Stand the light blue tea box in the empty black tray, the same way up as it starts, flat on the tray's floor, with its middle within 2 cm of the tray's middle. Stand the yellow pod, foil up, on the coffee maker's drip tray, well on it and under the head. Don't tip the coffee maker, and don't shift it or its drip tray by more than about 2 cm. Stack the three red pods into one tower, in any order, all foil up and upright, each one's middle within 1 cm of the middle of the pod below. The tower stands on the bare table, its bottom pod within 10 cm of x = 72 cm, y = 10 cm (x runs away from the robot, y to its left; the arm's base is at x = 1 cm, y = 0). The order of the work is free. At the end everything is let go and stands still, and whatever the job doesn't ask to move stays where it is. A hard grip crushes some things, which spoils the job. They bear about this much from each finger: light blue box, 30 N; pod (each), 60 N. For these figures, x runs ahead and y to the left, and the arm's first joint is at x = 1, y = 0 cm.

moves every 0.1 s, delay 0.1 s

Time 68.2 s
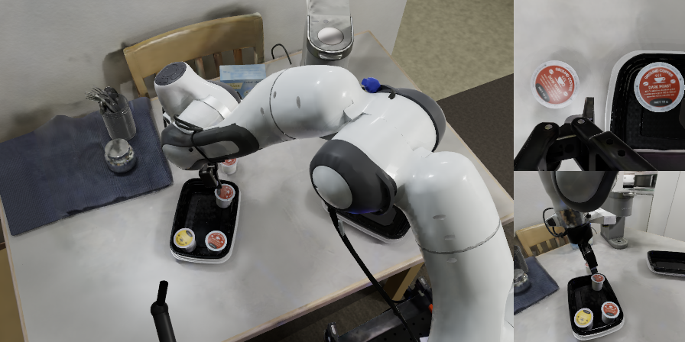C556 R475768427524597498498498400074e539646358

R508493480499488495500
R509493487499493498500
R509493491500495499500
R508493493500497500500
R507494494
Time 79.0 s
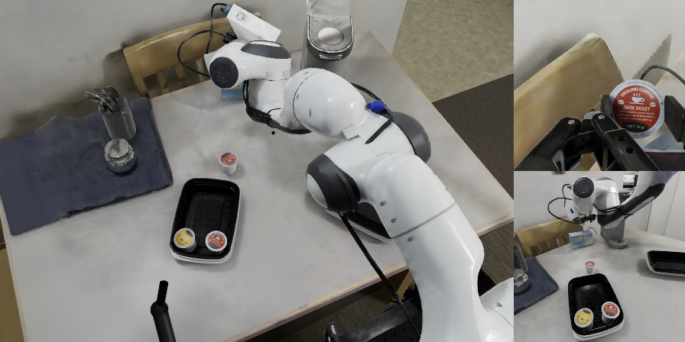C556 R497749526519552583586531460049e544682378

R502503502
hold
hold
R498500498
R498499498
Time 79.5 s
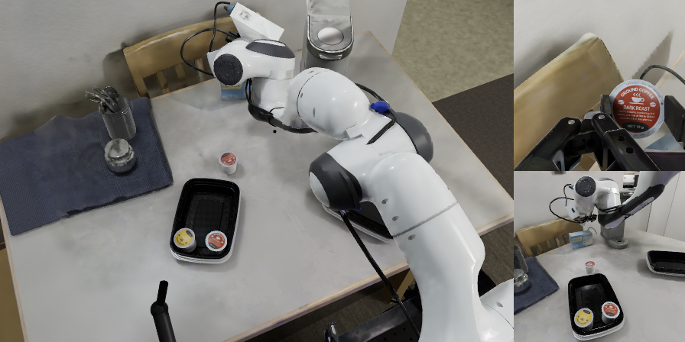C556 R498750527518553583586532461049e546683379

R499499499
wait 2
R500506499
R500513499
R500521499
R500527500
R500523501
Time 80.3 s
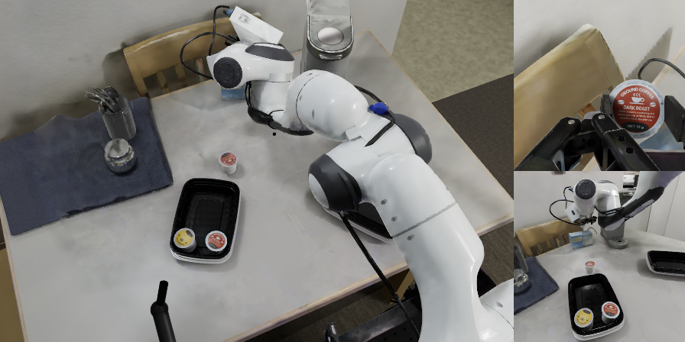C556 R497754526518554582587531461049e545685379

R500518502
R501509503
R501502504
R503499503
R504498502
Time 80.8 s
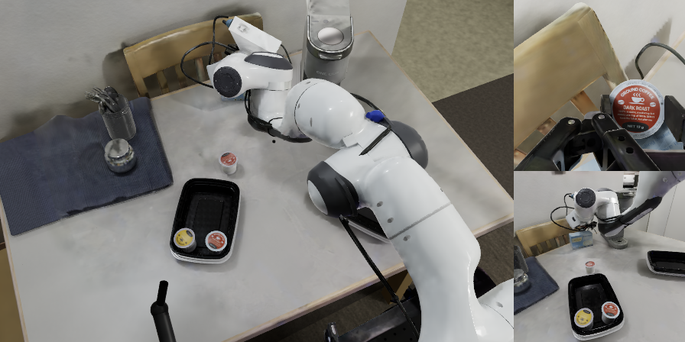C556 R497760525518554582587530461049e545690379

R505498499
R507499497
R508499493
R509499490
R510497487
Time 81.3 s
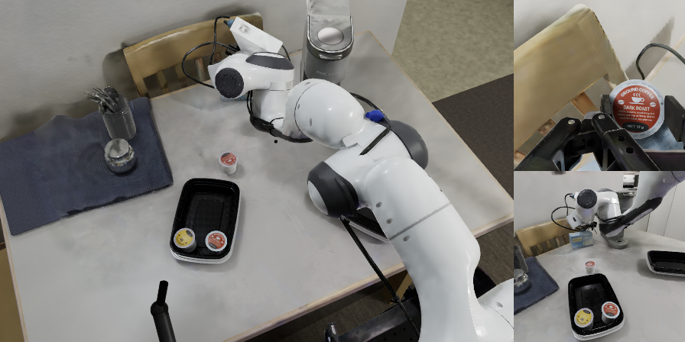C556 R497760526517554583587532462049e545689379

R512495485
R513495482
R513496480
R514497478
R513497477
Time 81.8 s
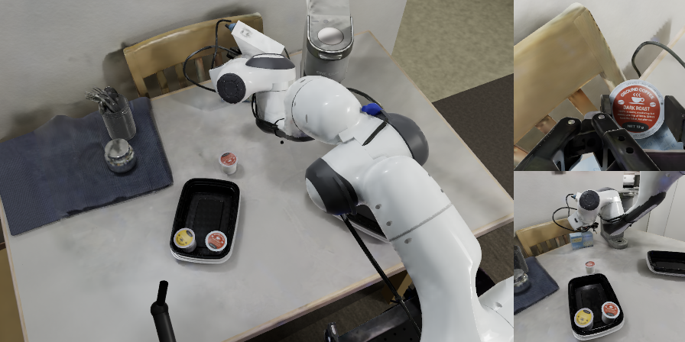C556 R498760523517553583587532462049e544683378

R513497475
R513497473
R512497471
R511497470
R509497468
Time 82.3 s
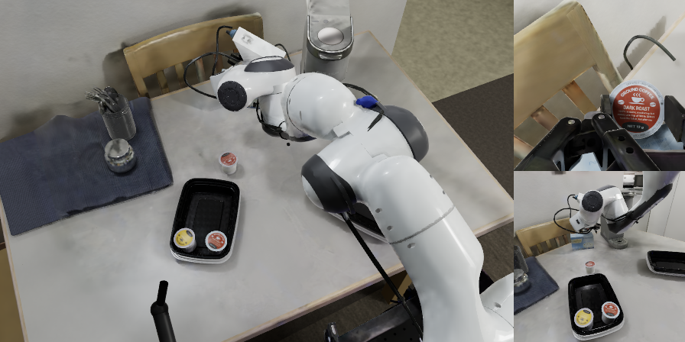C556 R499760517517553583587532462049e541676375

R507497466
R505496465
R504496465
R502495466
R501495467
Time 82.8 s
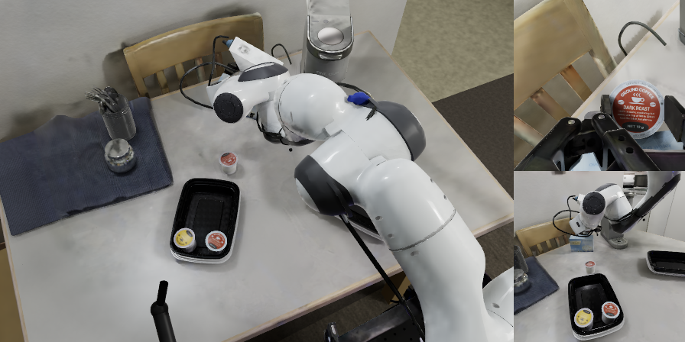C556 R497761508517553583587532462049e537669370

R499495469
R497495471
R496494474
R496493476501503500490
R499493481501503500490
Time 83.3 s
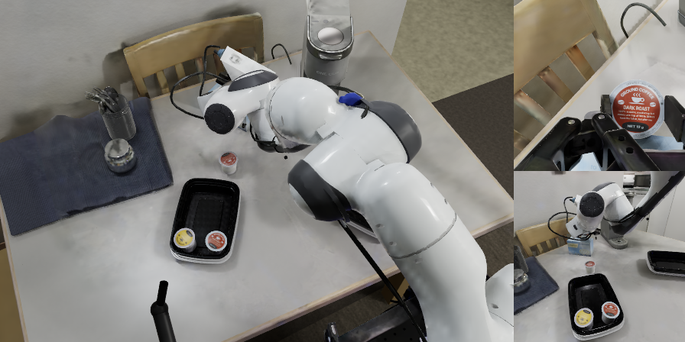C556 R491761500516554582587532462049e534664366

R503494484501503500490
R507494489501503500490
R510494491501503500490
R511494493501503500490
R511494493501503500490
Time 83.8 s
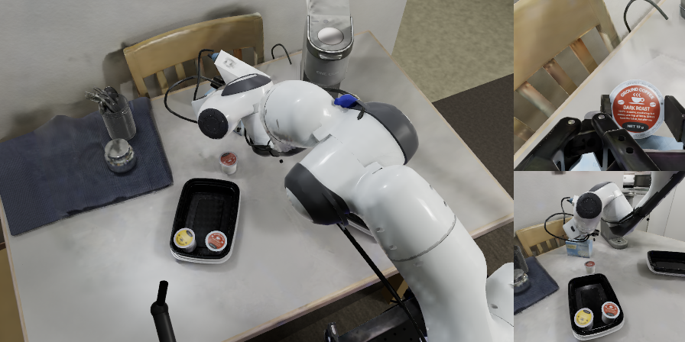C556 R488761497516554583587531462049e533663364

R510494493501503500490
R510493494501503500490
R508493494
R506494496
R503496497
R502499499
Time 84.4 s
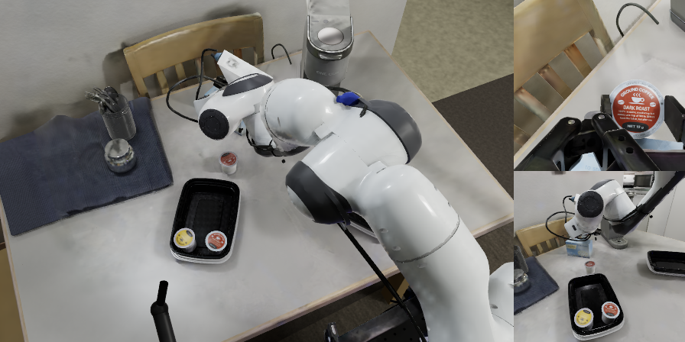C556 R491759496518554582586532460049e533661364

hold
hold
R501497503
R502492504
R502482504
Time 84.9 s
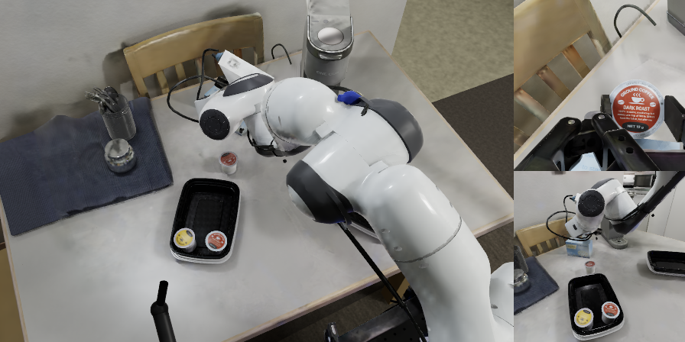C556 R492758495519553582586532460049e533659363

R503474505
R503474504
R504479502
R504488501
R503496500
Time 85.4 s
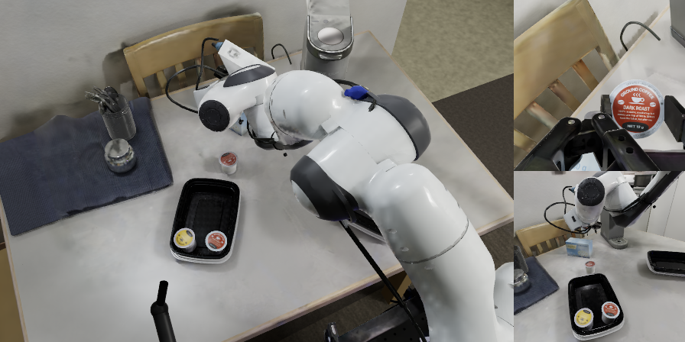C556 R492750497518552583585534460049e535656362

R503501500
R502503501
R501502501
R501501502
hold
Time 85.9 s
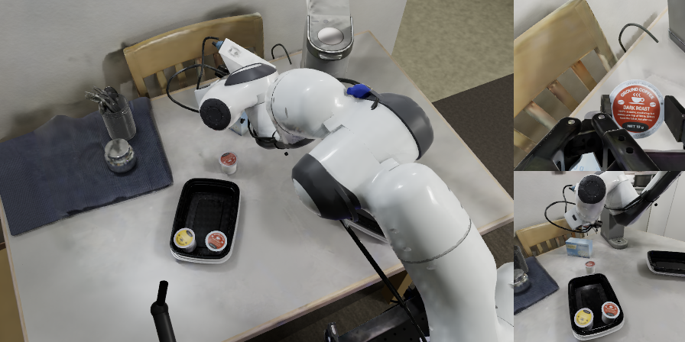C556 R492750496518553583586532461049e535655362

hold
hold
R498500501
R497500501
R498500501
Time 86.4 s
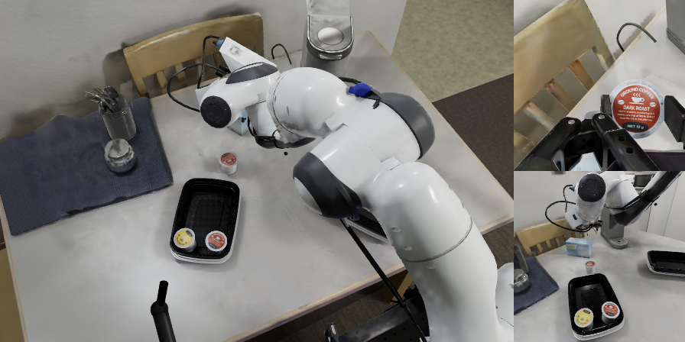C556 R493750496519554582586531460049e536654362

R498500501
R499500502
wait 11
R497500495498499500490
R496498489497498500490
R492499471491495500490
R490500454485493499490
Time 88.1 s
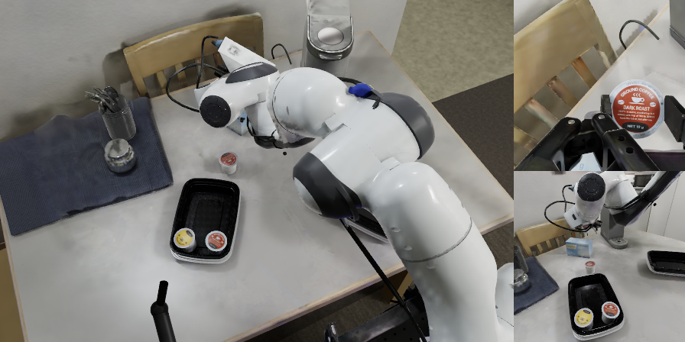C556 R491750496517555582587531461049e536654362

R489503433477491498490
R489504419472489497490
R491507412470488495490
R493509410470487494490
R497511415473488492490
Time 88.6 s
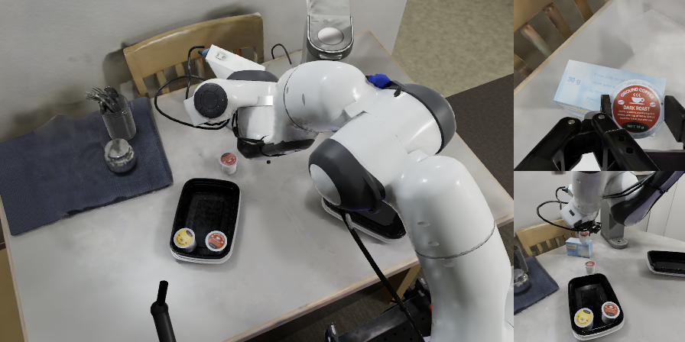C556 R482754476509576565592519465049e541646360

R499513421475489491490
R501512433479491491490
R503511443483493492490
R506508458488495494490
R508507469492496495490
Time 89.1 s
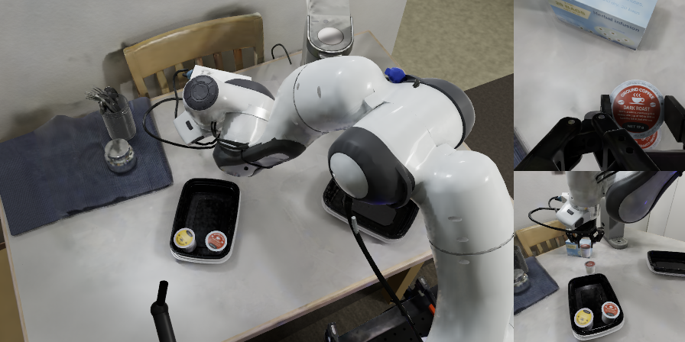C556 R477760454507590543596505474049e546640358

R510503478495498496490
R511500483496499496490
R511499485497500496490
R510498486498500497490
R509497487498500497490
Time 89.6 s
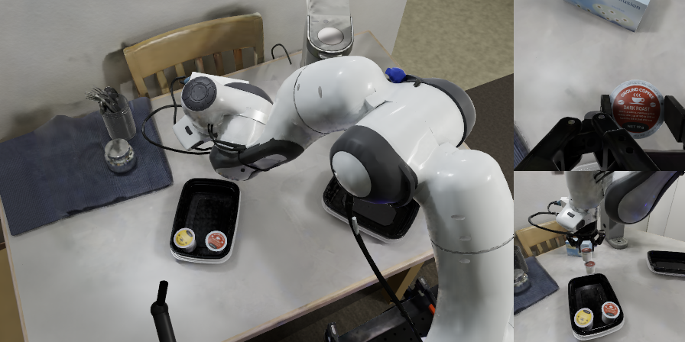C556 R477762451508592540597502477049e546640358

R509497487498500497490
R508497489
R507497492
R505497495
R503499498
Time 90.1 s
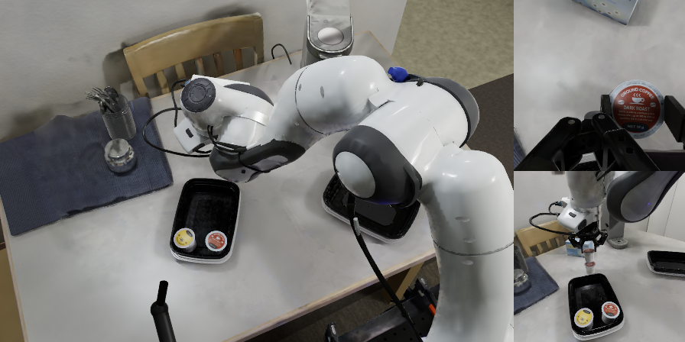C556 R479761448510592538597499477049e547638357

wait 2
R498501501
R498501501
R498501502
R498501502
R498501502
R498501502
R498501502
R498501502
R498501502
R498501502
R498501502
R498501502
R498501501
R499502501
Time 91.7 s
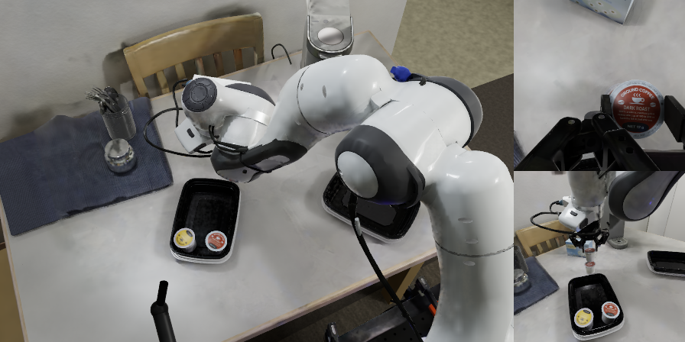C556 R480760448510592538597499477049e547637357

hold
hold
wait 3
R500502500
R500505500
R499508499
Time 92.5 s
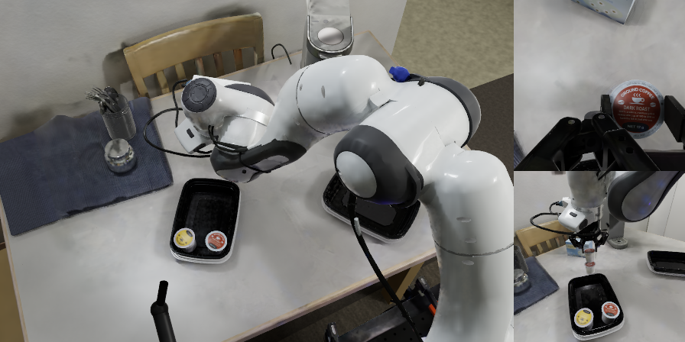C556 R479761448510592538597499477049e547638357

R499510500500500501490
R498510500
R498507501
R498504502
R499501502
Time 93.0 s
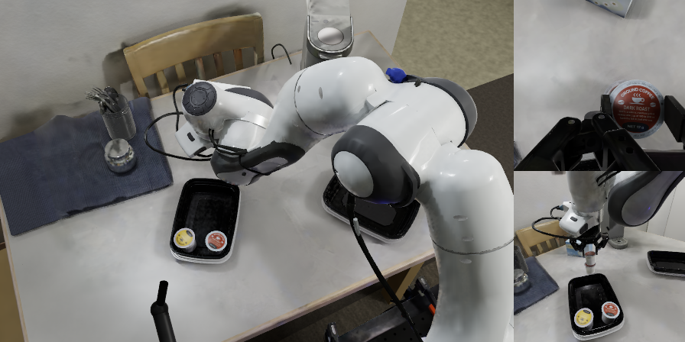C556 R479764447510593537597498477049e547639358

R499500503
R499500502
R499500502
hold
R501501502
R501501501
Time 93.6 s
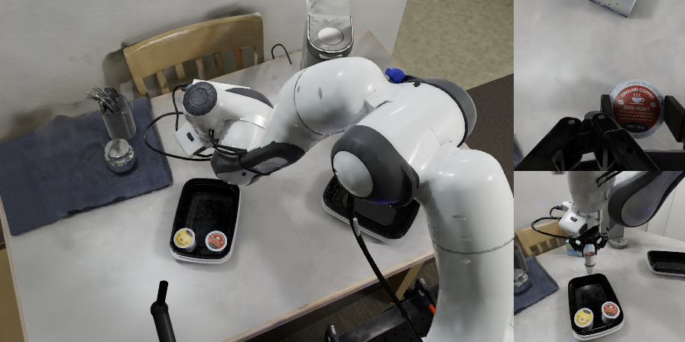C556 R479764447509593537597500477049e546639358

R501500501
hold
hold
hold
R501501499
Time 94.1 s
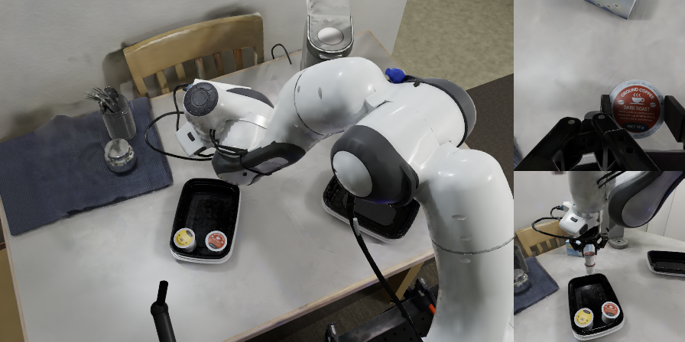C556 R479765448509592537597500476049e546640358

R500503499
R500503499
R500502499
R500501499500500500525
R501500500500500500525
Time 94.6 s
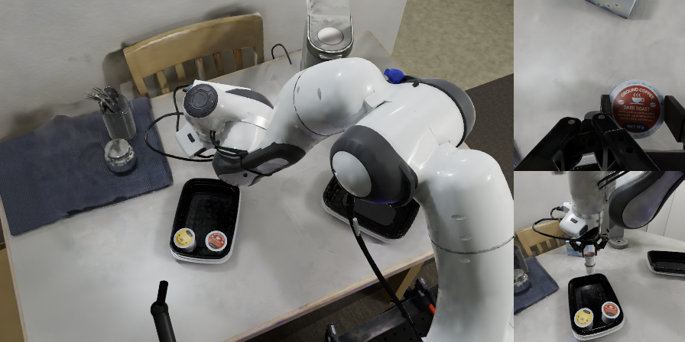C556 R479765448509592538597500476049e546640359

R501500499500500500525
R501500499500500500518
R500500499500500500509
hold
hold
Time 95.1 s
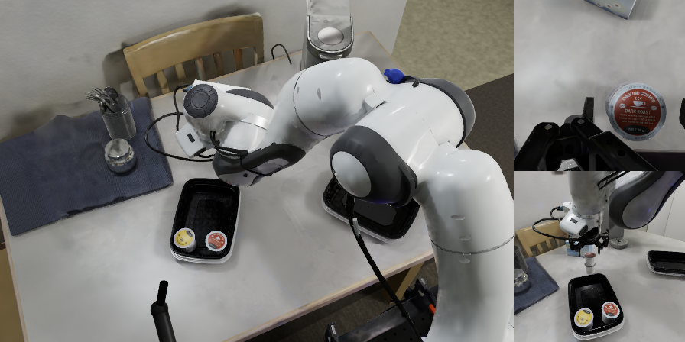C556 R479765448509592538597500476074e546640358

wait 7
R500493499
R500487498
R500478498499503500500
R500470497498505501500
R502468500494516502500
R502468503489525503500
R501475512486535505500
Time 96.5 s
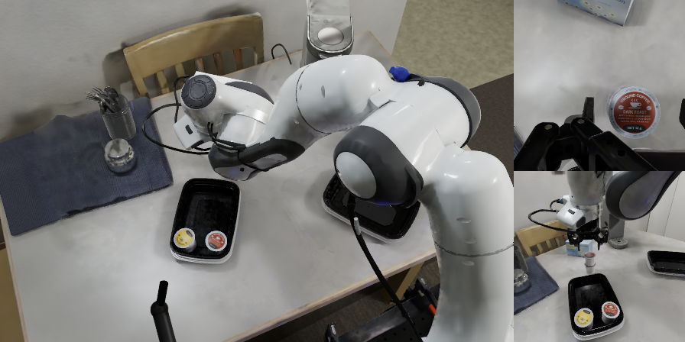C556 R479759448511593536595501468074e547638357

R499482519484541508500
R496495527484544511500
R493507531484545513500
R491516535485545516510
R490520537486546517510
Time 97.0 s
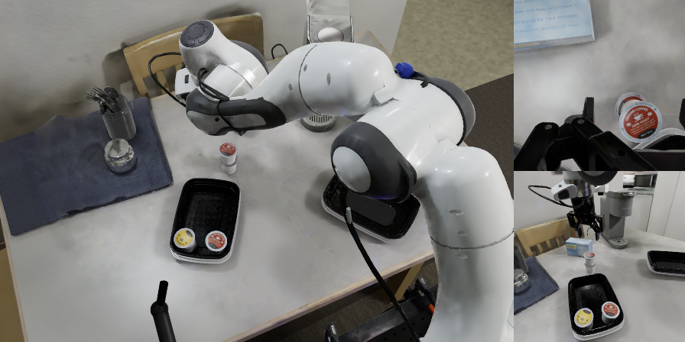C556 R482752456514598515566503425076e547643362

R489521538487546518507
R489520539489546519500
R489518539492545520500
R490517539494545521500
R490514538497544521500
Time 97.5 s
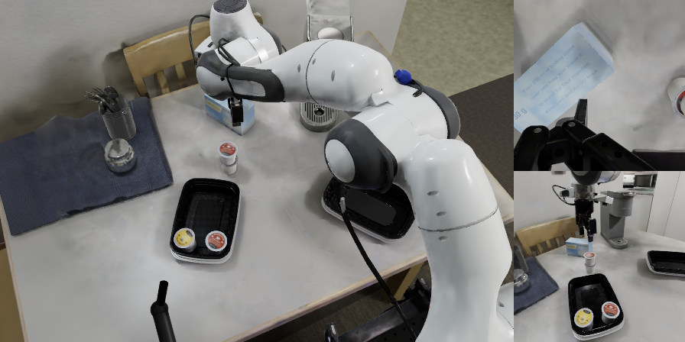C556 R483759471497600503511503401085e548657372

R491512538499544521500
R492508533501540519500
R494505529502537517500
R495502520502530514500
R497501513502525512500
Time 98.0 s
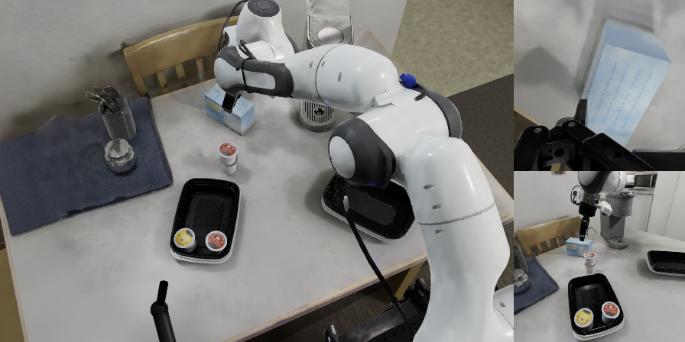C556 R482763485478597514458503409085e551663376

R498501507501518509500
R499500502500512506500
R499499498499507504500
R498498496498504503500
R498498494498502502500
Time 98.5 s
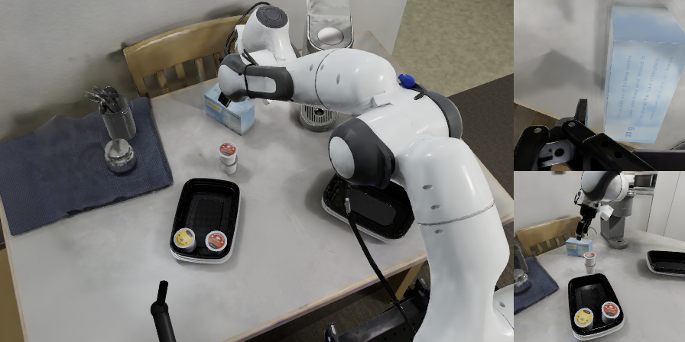C556 R482764490474594522440502420085e551663377

R499498494
R499498494
R500498495
R500497496
R501498497
